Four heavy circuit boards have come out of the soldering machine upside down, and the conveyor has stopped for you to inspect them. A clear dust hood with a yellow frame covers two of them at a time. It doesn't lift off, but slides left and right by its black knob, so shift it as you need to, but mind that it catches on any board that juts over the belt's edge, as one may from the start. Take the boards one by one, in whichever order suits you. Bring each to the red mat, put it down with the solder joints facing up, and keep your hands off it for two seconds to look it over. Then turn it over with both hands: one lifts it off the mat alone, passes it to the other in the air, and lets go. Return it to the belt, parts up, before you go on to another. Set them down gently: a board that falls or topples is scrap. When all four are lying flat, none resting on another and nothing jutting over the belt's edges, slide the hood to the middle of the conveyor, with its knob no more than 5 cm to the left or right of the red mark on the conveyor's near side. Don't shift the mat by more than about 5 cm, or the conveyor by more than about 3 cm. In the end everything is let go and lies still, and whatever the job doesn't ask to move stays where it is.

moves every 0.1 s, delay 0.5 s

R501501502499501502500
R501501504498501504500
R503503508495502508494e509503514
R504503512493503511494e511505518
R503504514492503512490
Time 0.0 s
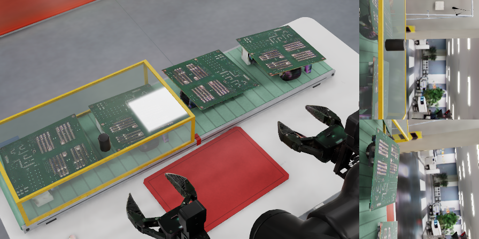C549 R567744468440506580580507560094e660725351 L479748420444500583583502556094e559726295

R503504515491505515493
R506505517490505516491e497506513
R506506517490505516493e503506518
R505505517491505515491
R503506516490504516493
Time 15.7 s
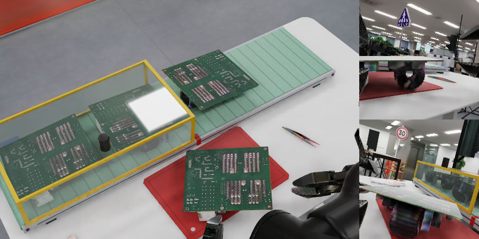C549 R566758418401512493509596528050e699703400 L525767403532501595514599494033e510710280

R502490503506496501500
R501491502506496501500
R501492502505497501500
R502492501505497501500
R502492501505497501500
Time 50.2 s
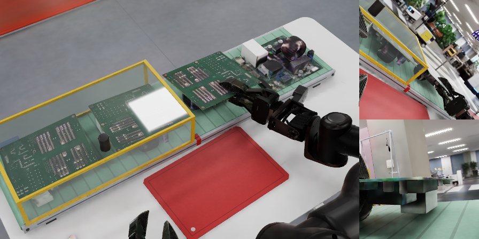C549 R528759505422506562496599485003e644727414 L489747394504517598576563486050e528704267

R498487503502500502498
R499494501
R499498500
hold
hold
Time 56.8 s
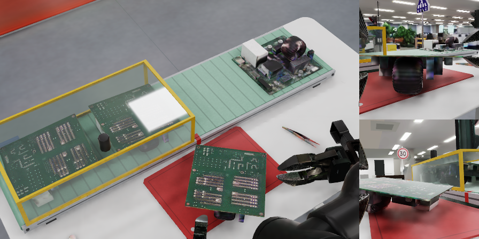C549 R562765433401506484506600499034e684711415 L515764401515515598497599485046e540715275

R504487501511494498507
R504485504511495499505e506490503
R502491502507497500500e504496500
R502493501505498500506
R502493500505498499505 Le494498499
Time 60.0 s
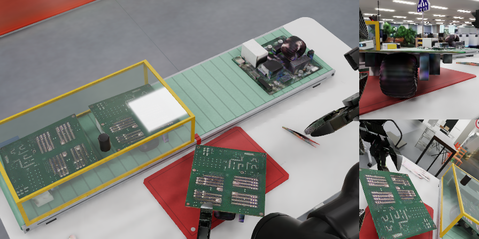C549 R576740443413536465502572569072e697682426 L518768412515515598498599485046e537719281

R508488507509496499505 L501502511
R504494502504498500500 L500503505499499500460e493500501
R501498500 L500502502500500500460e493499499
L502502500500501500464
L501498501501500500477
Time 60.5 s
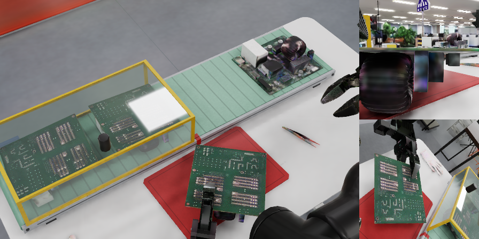C549 R584729451420551467493547588089e700667428 L520769426515514598498599486046e535725290

L501497501500500500477
L501497501500500499477
L501494501
L501492502
L504485502
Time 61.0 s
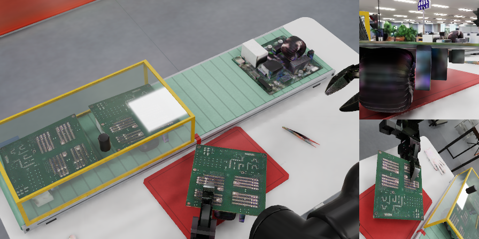C549 R586727452421553468491542590093e701663427 L520771428515515598497599485024e533726291

L508478503503500500490
L519474503506499499490e507495490
L528474504507498499490e512495489
L526480502505500499490
L527482502506499499490
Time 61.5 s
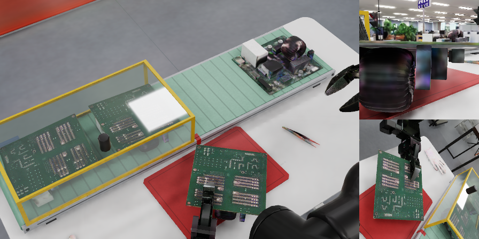C549 R585727452421553468491542590093e701663427 L521770428515517597498599483024e534725291

L527480503507497500490
L534480502507499498490e512496493
L529481502507499498490e503496494
L522484502505499499490
L520485502505500499490
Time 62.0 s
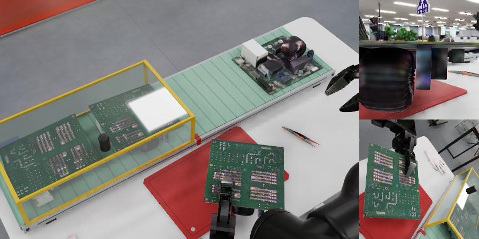C549 R585727452421553468491542590093e701663427 L531765428513513598498599487024e538724287

L515484502505499499490
L510486503504498499490e497499498
L508487503504499499490e491499498
L509486503504501500490
L507486503504500500490
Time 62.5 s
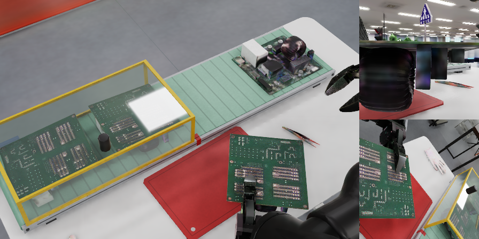C549 R585727452421553468491542590093e701663427 L544761427511507599499600494024e544722284

L506487503504499500490
L507487503504499499490
L505488503504499499490e493500500
L501489503503499500490e490500500
L501490503
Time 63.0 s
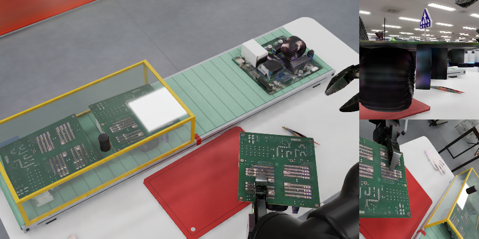C549 R585727452421553468491542590093e701663427 L550760427510504599500600496024e544722283

L501491503
L499491503
L498491503
L498491503
L499491502
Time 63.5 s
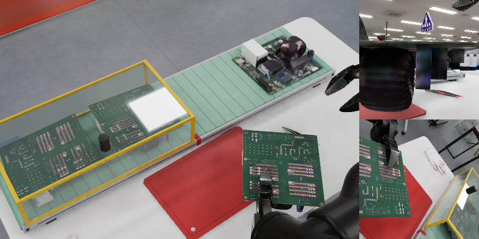C549 R585727452421553468491542590093e701663427 L552758427509502600500600498024e543721283

L499494502
L500497501
hold
hold
hold
L500499500500500493490
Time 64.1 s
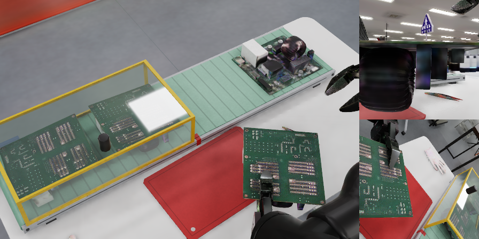C549 R585727452421553468491542590093e701663427 L552756428509501600500600499024e543722283

L500500500499500487490
L500501500498500480490
L499503500497500474490
L500504499496501466490e492501502
L501505499495501461490e491502502
L504504500495502457490
L506503499496502453490
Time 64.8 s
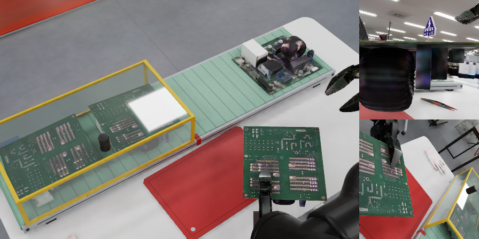C549 R585727452421553468491542590093e701663427 L552755428509499600514599499024e543722284

L505501499496502453490
L505501499496502453490
L506499499497502452490e499501501
L507497498498502452490e496500499
L508498499498502454490
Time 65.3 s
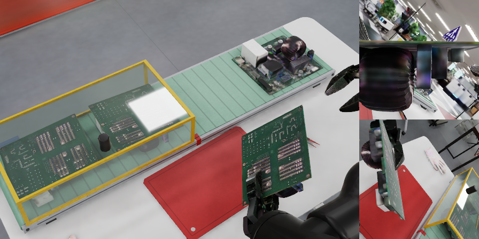C549 R585727452421553468491542590093e701663427 L551756428508501600577564494024e541722284

L507496499498502453490
L506492499498502453490
L505490500499502453490e496498496
L503490500500501456490e494499498
L503491500500501460490
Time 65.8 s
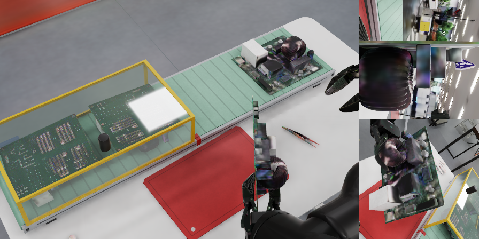C549 R585727452421553468491542590093e701663427 L550757428507502600597477493024e543723285

R494502495501500498500 L502490500501501466490
R488504491501501497500 L498490500501500472490
R479504484502501497500 L498490500502500481490
R474507480503502496500 L498491500503499488490
R473505479502501497500 L498492500503499491490e493500500
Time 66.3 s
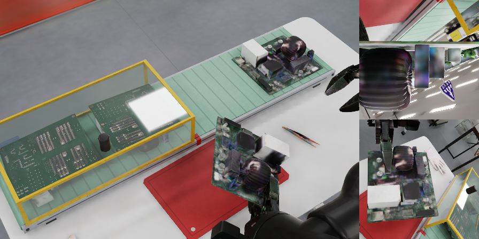C549 R585727452421553468491542590093e701663427 L552758428509504600542409500024e543722284

R474504479502501497500 L499493500503500496490e490500500
R473506478503502496500 L500494500503501500490
R472506476503501496500 L500494500503500500490
R471506476502501496500 L498494500503500501490
R471506477502501495500 L499494500503500501490
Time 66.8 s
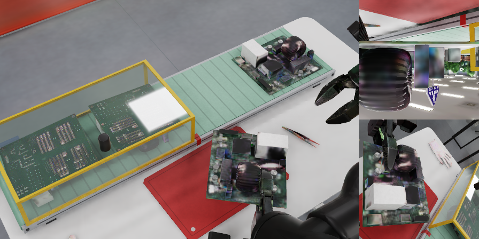C549 R577731446424559472498540592093e698672429 L552758428509503600502400503024e543722283

R472507477503501495500 L498494500503500501490
R482503488 L498495500
R486503489501500498500 L499498500
R484505490502502497500
R483505485 Le494500500
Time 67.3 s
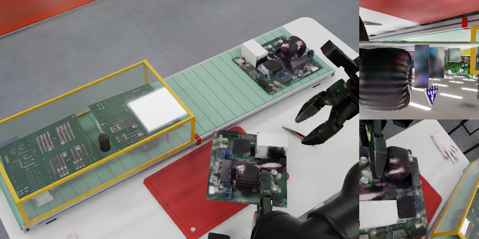C549 R564736435429567479506535593093e686688434 L552757428510503599500400503024e541722283

R487504490501500498500 Le493500500
R490504493
R491502494500500498500
R493502495
R493502496501501499500
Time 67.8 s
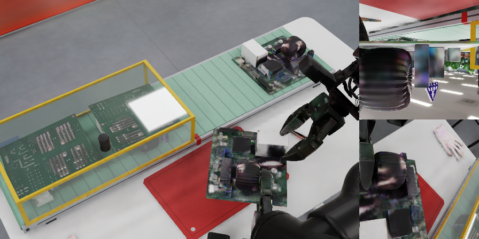C549 R554739427433572483510531594093e674697438 L552756428509501600500400501024e541722283

R494502496
R494501495
R494501496501500499500
R496501498
R497500498
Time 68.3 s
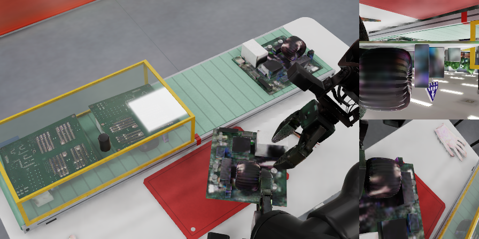C549 R550740424435574485512530595093e667700439 L552756428510501600500400501024e539722284

hold
hold
hold
hold
hold
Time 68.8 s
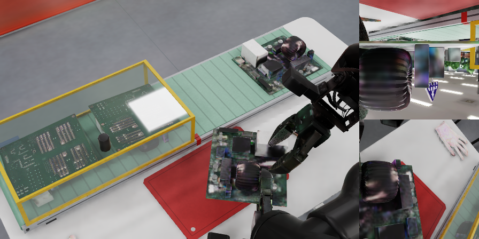C549 R548741422436575486513529595093e663701439 L552756428510501600500400501024e539722284

hold
R495504500
R490509499500500499500
R485516496501500498500
R483519496
R489513496
R492511497
R491512498
R492512495
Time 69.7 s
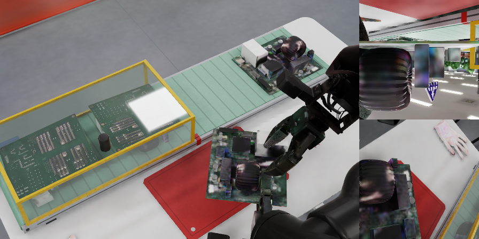C549 R544744422436576487513528595093e660703439 L552756428510501600500400501024e539722284

R494510497
R495508497
R496507498
R496506498
R496506498
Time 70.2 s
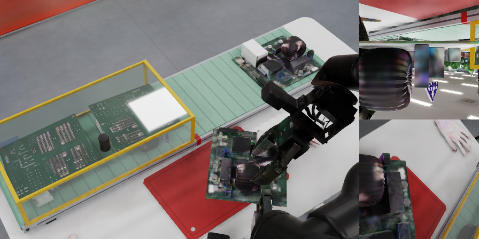C549 R538750421437577487514527595093e654706438 L552756428510501600500400501024e539722284

R496506497
R497506498
R499503498499500500460
R500501499500500500460
R500501499500500500460
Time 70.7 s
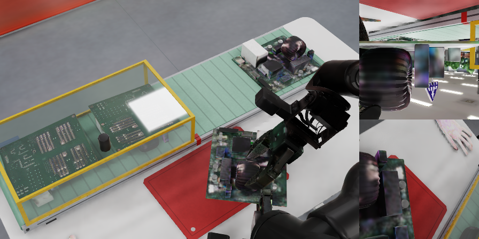C549 R536753420437577487514527595093e652708437 L552756428510501600500400501024e539722284

R500501499500500500460
R501501500500500499460
R501501500500500499460
R501501500500500500460
hold
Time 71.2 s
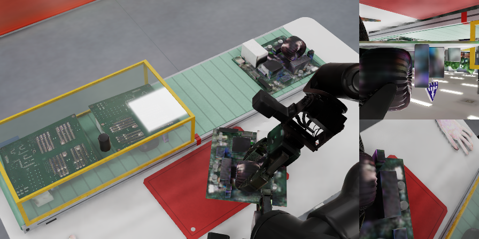C549 R535755420437576487513527595071e651709437 L552756428510501600500400501024e539722284

hold
hold
hold
L500499500500500500514
L500499500500500500513
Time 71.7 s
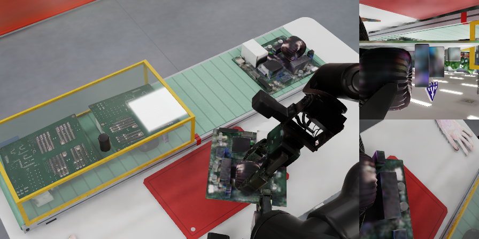C549 R534755420437577487514528595070e651709437 L552756428509501600500400501024e539722284

L499500500500500500511
R499498501 L498502500
R498498501 L498503499
R498498501 L498503499
R499498501 L498503499
R499498501 L500506498499499500510
R499498500 L503509497499500500510
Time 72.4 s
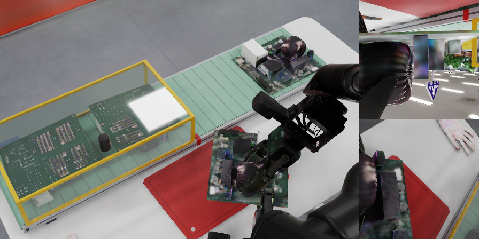C549 R535756419437577487514528595070e651709436 L552755428510500599500400500036e539722284

R498498500 L505509490499501499508
R497497500 L506509483
R497497500 L505509471
R498497499 L504507463
R498498499 L504508466
R499499499 L504507467497500501500
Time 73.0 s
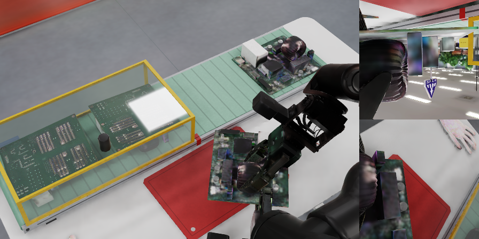C549 R536756420438577487514527595070e651709437 L551755428509498600500400498045e539721283

L502506464
L504508467
R501496501 L500508475497500506500
R503493503 L497505480497499512500
R507486508501502500490 L495505486496498515500
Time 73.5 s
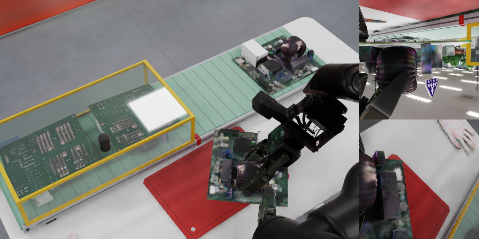C549 R535756420438577487514527595070e651709437 L551755414509498600501400498047e538714275

R511481513501503500490 L495505492496498517500
R512476515501503500490 L493504495496498518500
R513474518501504500490 L493505496496497518500
R507477526501507500490 L492505495496497517506
R502482533501509500490 L493505495496497517506
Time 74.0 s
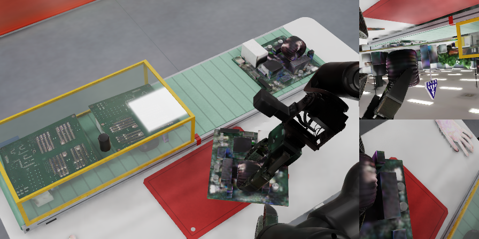C549 R536753420437577487514528595070e652708437 L549755402507501600514401500047e537706267

R495490537501511500490 L493505495496498516506
R491496539501512499490 L495506496496498513500
R491499533500510499490 L495506496497498511500e510498499
R490499532500510500490 L496506496497498511500
R489501535500511500490 L494508495496498512500
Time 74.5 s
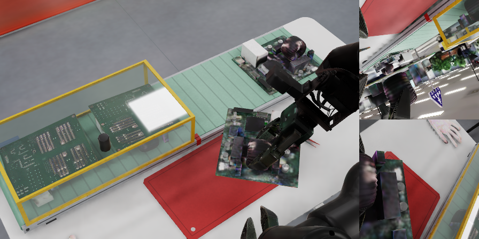C549 R540742428436577492522528593070e656703441 L544754401500506600547412505050e540704265

R489500537500511500490 L495508495496498511500
R489499537500511499490 L495508495497497511500
R488499538500512499490 L495508495497497512500
R488499536500512500490e484503500 L495509495496498512500
R489501535501511500490e484503499 L494508495496498511505
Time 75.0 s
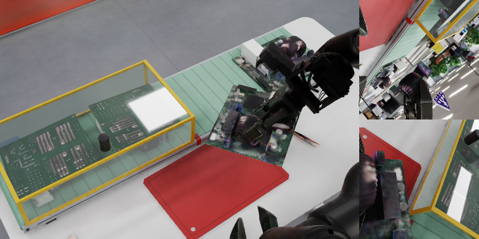C549 R536740445436577505539528588070e653701442 L540753401495507600568427509054e544703264

R489500536500511500490 L494507495496498511505
R490500537500511499490 L494508496496498512500
R489498538501511500490 L490507498496498511500
R489498537501511500490 L487506500496498509500
R490499536500511499490 L485504501496498509500
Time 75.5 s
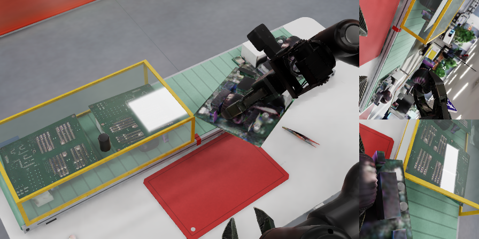C549 R529740463438577517556528578070e646701443 L536753400489507599582445513055e547703265

R489502536500511499490 L478501505495499507500
R489505537501511500490 L471500509494500505500
R491506531501509500490 L472497510495501504500
R492512525500506499490 L472498510495501504500
R491517522500504499490 L470498511495500504500
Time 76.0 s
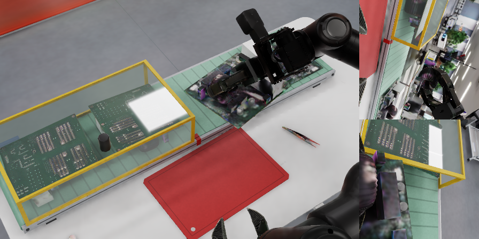C549 R523740481443577529570528565070e637700444 L531753400484508598591464518059e547703265

R493519521500503499490 L470498511496500504500
R497512514 L482500506497500502500
R498511511 L485502504496500502500
R496512510 L485504504496500501500
R498514509 L484501504497500502500
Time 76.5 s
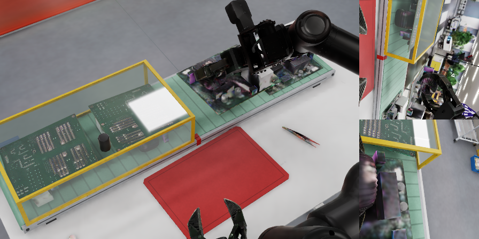C549 R517744496448577537579528554070e628698444 L517750405484515598594473519059e538704265

R499511508 L488503503497500501500
R499508507 L490504502497500501500
R499505506 L492505501497500501500
R500505506 L493505500
R500505507 L493505500497499501500
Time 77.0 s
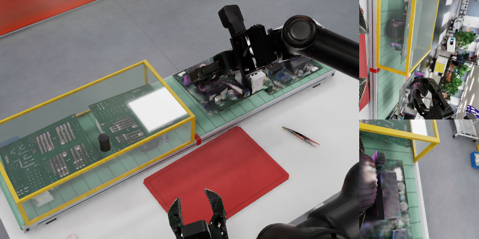C549 R514751501448577538580528553070e623697444 L507748410484518597595477520059e531705267

R499505506 L493505501497499501500
R499504505 L493505501
R500501504 L496506499
R501499504 L498508497
R501498504 L499509497
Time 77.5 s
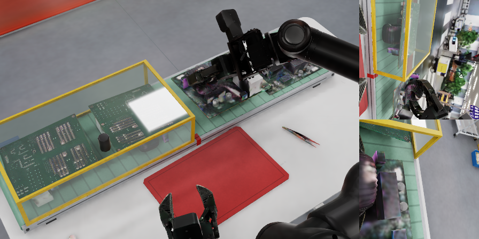C549 R513756503449577538580528552070e620696444 L503747411484519597596479519059e527705268

R501498503 L500509497
R501499503 L500509497
R501499503 L500509497
R501499503 L500506498
R501499502 L500504498
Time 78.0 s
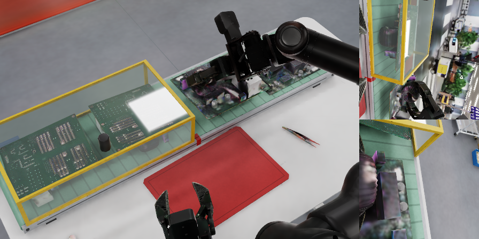C549 R513758504449577538580528552070e619696443 L501746412484519597596480520059e526706269

L500502499
hold
hold
hold
hold
R499504502501501500490 L494499502499501501500
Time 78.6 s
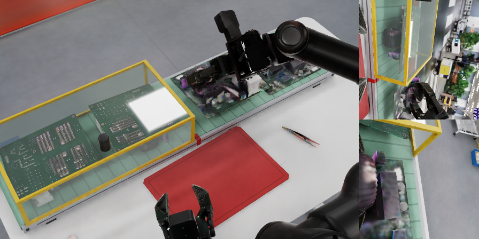C549 R513757504449577538581528552070e619696444 L501748412484521596596480520059e526705269

R498509504 L488498505498501502500
R496517505501500501490 L476493510498500503500
R494522506 L469490514497500503500
R496518506501500501490 L473489512498501504500
R498516504 L473488512498501504500
R498516504 L469492513496501504500
R498518501 L467489514497501505500
R498511501 L467489514497500504500
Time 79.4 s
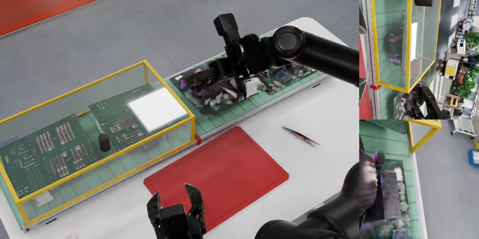C549 R512761507448576540580527553070e617696443 L495748414484525595596483521059e521706271

R499506501 L466490514497500504500
R499505501 L467489514497501504500
R498503500 L473492512497501503500
R498500499 L477492510498500503500
L482494508499500502500
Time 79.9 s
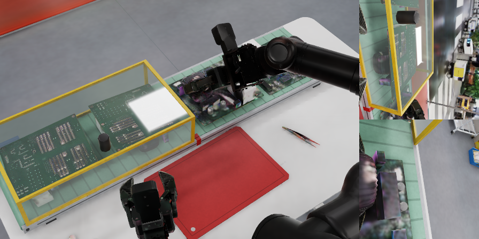C549 R511770509448575540580528553070e613696441 L480745420484531594598490520059e509705276

Re502496504 L486495506499501502500
Re502495504 L489497505
L492497504499500501500
L494498504
L493497504499500501500
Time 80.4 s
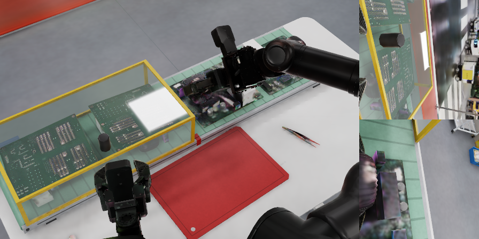C549 R511772509448575540580527553070e612696440 L467742426483535592598496520059e499704283

R500502499 L493497503
L493497503
L495498503500501501500
R500499501501501500515 L498499502
R501499501501501500515
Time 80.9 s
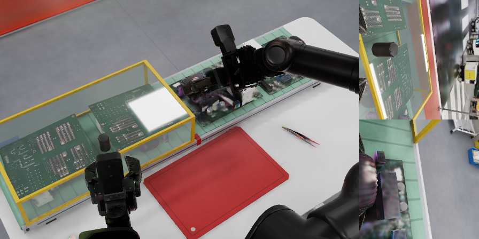C549 R510771509448575541580527553070e612695441 L462741428483537591598499519059e496703286

R500501499500500500513
R505510495499499498506
R505509496
R503506497
R502504499
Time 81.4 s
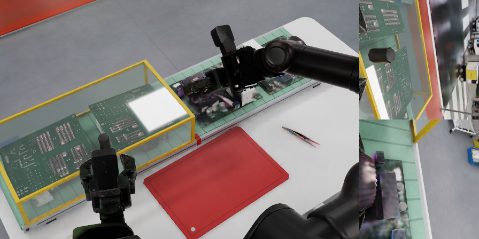C549 R509770510447574542580528553074e612695441 L459740429483537591598500519059e494703288

R502502500
R501502500
hold
hold
hold
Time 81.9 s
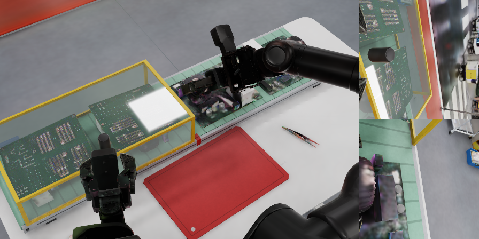C549 R510770509447574541580528553084e612695441 L459740429483537591598500518059e494703288

hold
R502495498 L499502504
R504491497 L498503509
R508480494 L496506519
R511471490 L495509527
R512467488501500502500 L495509528500500499493
R513467486502500503500 L496508525500500499493
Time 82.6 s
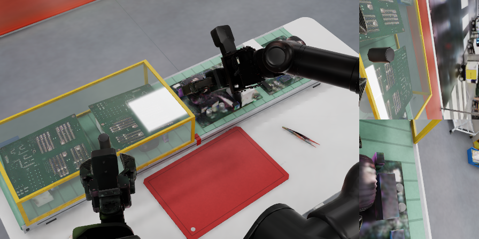C549 R510771509448575541580527553084e613695442 L459740429483537591598500518059e494703289

R512473486502499502500 L497506520500500500494
R513474485504499503500 L498505514
R515474483506499504500 L499504510
R515478482506499504500 L499503508
R515479478509497505500 L500502504499500499467
